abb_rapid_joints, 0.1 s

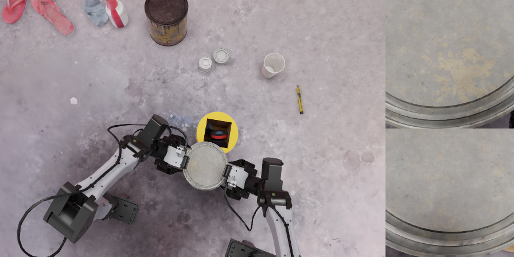R joints 18 89 46 -29 -43 -65, 249 -81 267, 2 71 -70, 100 -2 0, 85. L joints -16 89 46 -28 44 65, 252 84 271, 2 -73 -68, -100 -1 -2, 84. Camera 235 35 1291, 12 5 -99, 34 -94 -1
T_ROB_R: MoveAbsJ [17.8,89.1,46.0,-28.8,-42.6,-64.6], vmax, fine, tool0;
T_ROB_R: g_MoveTo 85.2;
T_ROB_L: MoveAbsJ [-15.9,89.1,45.8,-27.8,43.9,65.4], vmax, fine, tool0;
T_ROB_L: g_MoveTo 84.5;

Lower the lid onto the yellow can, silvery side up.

T_ROB_R: MoveAbsJ [14.1,100.3,59.7,-33.0,-52.7,-71.1], vmax, fine, tool0;
T_ROB_R: g_MoveTo 84.1;
T_ROB_L: MoveAbsJ [-14.0,100.3,59.5,-32.0,51.9,70.7], vmax, fine, tool0;
T_ROB_L: g_MoveTo 84.0;
